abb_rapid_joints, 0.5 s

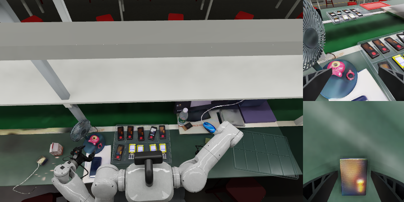R joints 27 -42 -113 -114 93 -2 -6, 157 -418 18, 0 0 -100, 58 -81 0, 55. L joints 121 -79 -153 -120 2 28 -83, 261 415 216, 76 -31 -57, -39 -92 -1, 90. Camera -135 3 1391, 55 -4 -83, -6 -100 1
T_ROB_R: MoveAbsJ [27.4,-42.5,-113.3,-114.0,92.8,-1.7,-6.0], vmax, fine, tool0;
T_ROB_R: g_MoveTo 55.4;
T_ROB_L: MoveAbsJ [121.4,-79.0,-152.9,-119.9,1.7,28.0,-82.6], vmax, fine, tool0;
T_ROB_L: g_MoveTo 89.8;

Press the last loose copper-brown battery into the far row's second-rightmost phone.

T_ROB_R: MoveAbsJ [26.9,-42.2,-113.0,-113.8,92.2,-1.7,-6.3], vmax, fine, tool0;
T_ROB_R: g_MoveTo 32.2;
